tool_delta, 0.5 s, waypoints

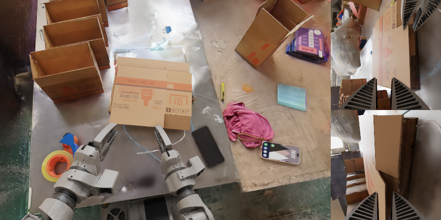R 49 802 241, -33 32 89, -3 94 -34, 22. L -103 699 209, 31 46 83, -2 88 -47, 24. Camera 903, 9 92 38, 100 -9 0

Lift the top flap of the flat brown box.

R506484527500492498499 L500500500500500500499
